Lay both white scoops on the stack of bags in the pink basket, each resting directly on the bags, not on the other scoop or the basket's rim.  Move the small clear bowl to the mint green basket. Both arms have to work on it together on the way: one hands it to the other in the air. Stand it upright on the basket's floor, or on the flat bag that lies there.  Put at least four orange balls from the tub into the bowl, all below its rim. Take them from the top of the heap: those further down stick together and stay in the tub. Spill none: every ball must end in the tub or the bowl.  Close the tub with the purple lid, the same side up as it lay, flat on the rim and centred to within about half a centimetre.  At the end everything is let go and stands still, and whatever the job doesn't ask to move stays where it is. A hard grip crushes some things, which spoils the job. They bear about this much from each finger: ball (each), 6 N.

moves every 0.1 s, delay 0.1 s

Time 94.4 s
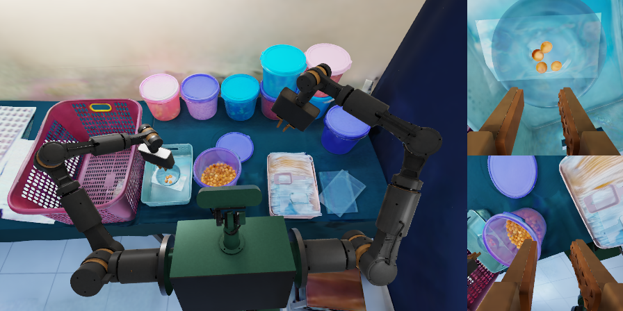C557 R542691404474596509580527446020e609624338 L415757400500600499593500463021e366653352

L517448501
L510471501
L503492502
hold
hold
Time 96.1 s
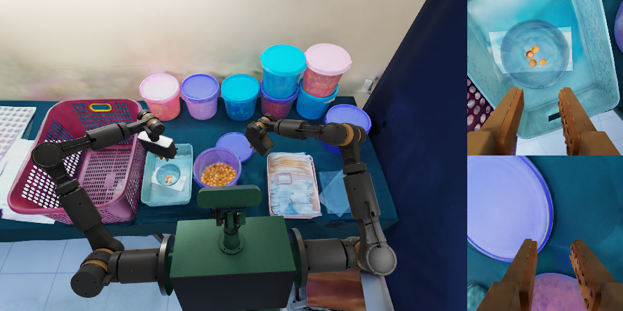C557 R519764427483597519559525423020e574651364 L420740401500600501593500463021e369646348

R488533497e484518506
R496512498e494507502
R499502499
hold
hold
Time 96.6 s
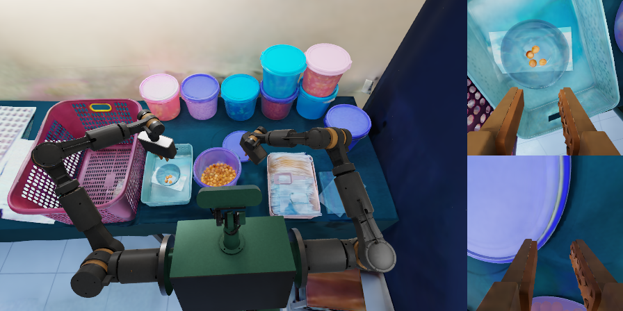C557 R514776426484597520558526423020e566658367 L420740401500600501593500463021e369646348

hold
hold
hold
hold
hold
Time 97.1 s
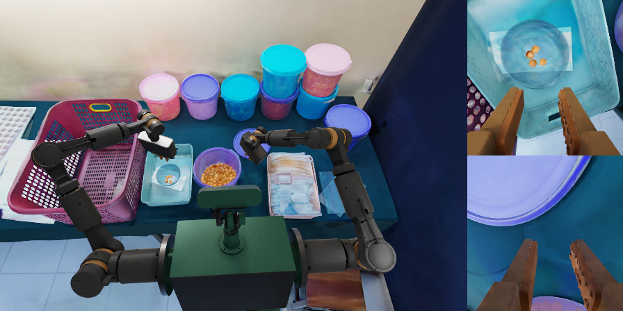C557 R514776426484597520558526423020e566658367 L420740401500600501593500463021e369646348

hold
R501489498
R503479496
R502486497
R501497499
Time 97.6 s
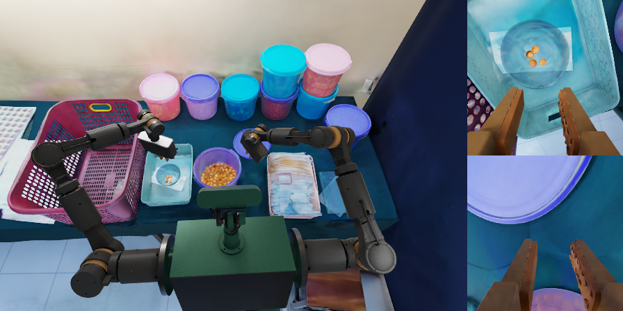C557 R515771426484596521558527423020e567655365 L420740401500600501593500463021e369646348

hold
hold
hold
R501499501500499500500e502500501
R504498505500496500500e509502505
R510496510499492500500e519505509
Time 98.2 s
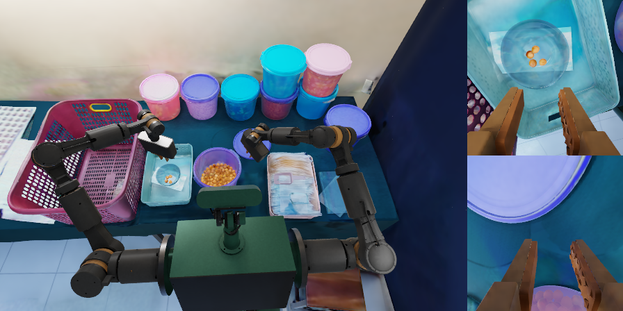C557 R516770426484596521559526424020e569655366 L420740401500600501593500463021e369646348

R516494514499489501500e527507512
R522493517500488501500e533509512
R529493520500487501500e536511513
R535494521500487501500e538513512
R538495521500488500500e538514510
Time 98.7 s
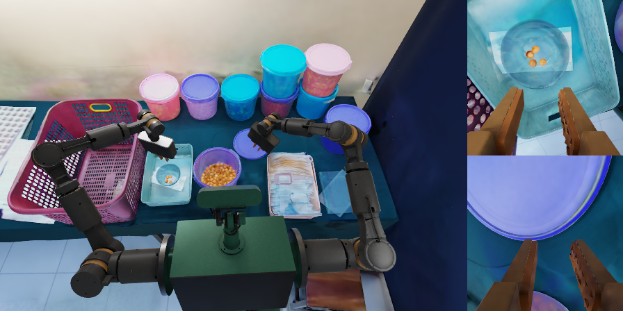C557 R525767433479597516574526438020e582658371 L420740401500600501593500463021e369646348

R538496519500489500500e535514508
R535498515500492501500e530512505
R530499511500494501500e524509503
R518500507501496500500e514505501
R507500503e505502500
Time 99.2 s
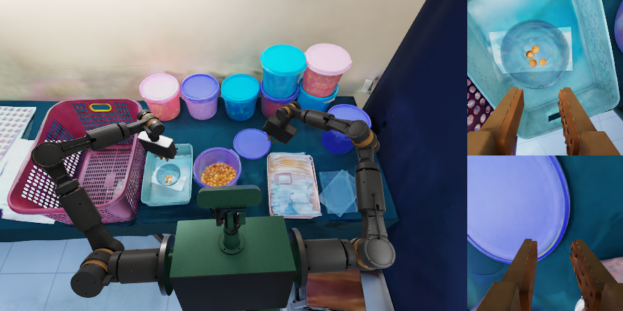C557 R545765444477596513585527454020e600665376 L420740401500600501593500463021e369646348

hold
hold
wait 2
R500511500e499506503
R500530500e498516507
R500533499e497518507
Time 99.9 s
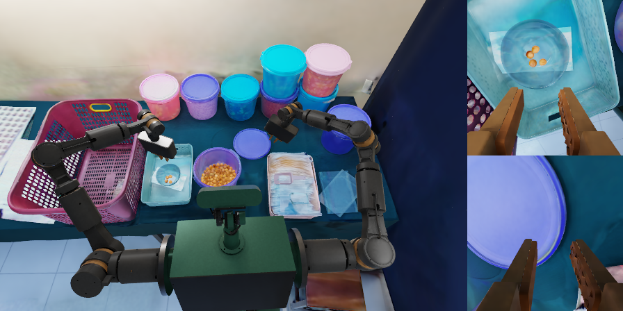C557 R546768445476596514585527454020e601667376 L420740401500600501593500463021e369646348

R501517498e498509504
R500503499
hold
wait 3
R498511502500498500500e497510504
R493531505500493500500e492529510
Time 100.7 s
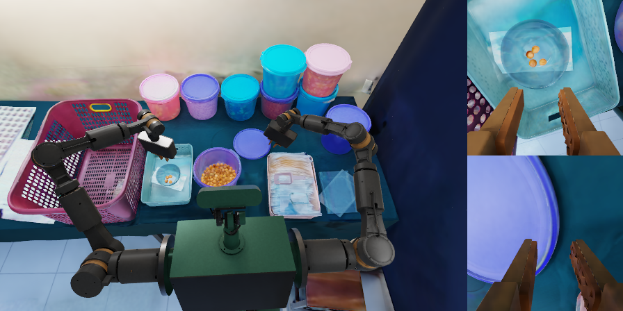C557 R546776444476596513585527455020e600672378 L420740401500600501593500463021e369646348

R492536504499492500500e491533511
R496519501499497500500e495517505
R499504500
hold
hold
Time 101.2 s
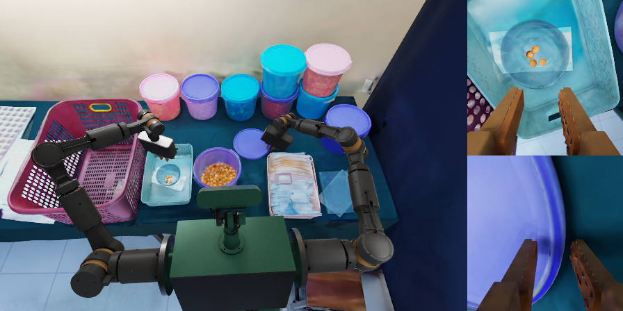C557 R544786445476597510588526461020e597680381 L420740401500600501593500463021e369646348

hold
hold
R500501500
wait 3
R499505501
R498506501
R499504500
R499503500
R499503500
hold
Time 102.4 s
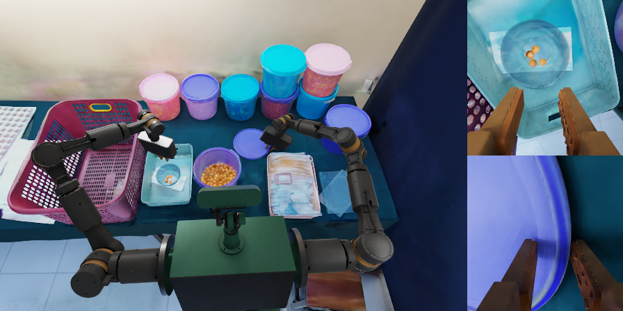C557 R543787446476596510588526461020e597681381 L420740401500600501593500463021e369646348

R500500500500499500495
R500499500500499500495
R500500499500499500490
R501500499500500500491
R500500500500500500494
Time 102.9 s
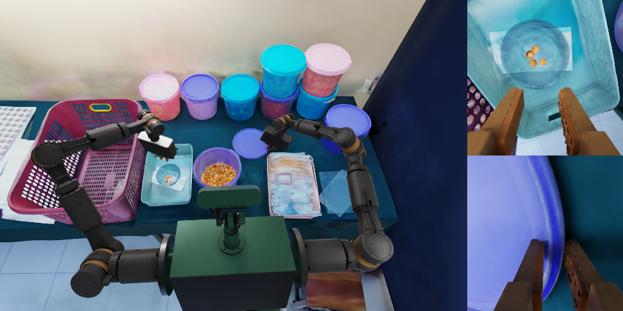C557 R543787446476596510588526461011e597682381 L420740401500600501593500463021e369646348

R500500500500500500495
R500500500500500500495
R500500500500500500495
R500500500500500500505
R500502500
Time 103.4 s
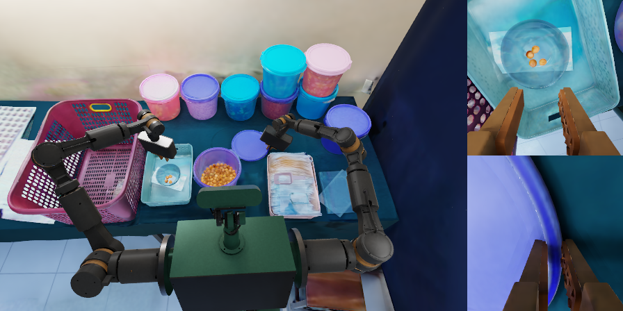C557 R543787446476596510588526461008e597682381 L420740401500600501593500463021e369646348

R499503500
hold
hold
R500500500
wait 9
R500489500
R500479500
R500466501
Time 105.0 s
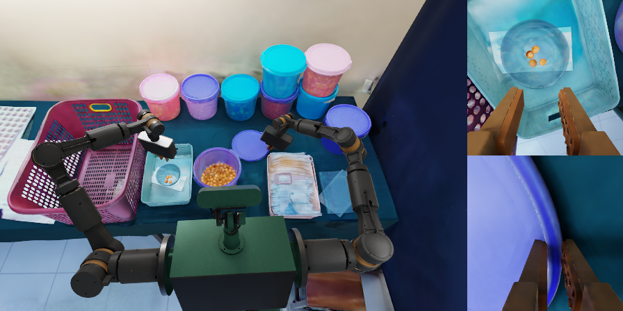C557 R544787445476597510589526461008e597681381 L420740401500600501593500463021e369646348

R500458501
R499454502
R500454501
R500454501
R499456501
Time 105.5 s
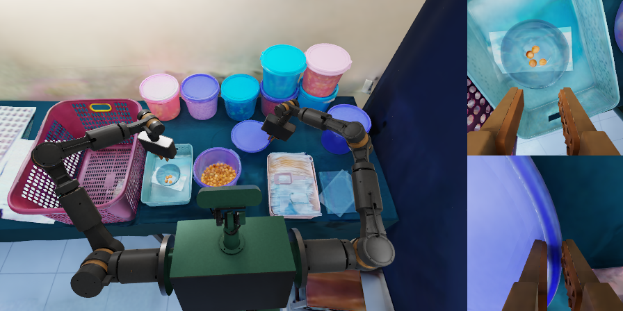C557 R543764445476597510589525462008e598668377 L420740401500600501593500463021e369646348

R499456501
R499455501
R495457495
R490457489
R483463479e490469482
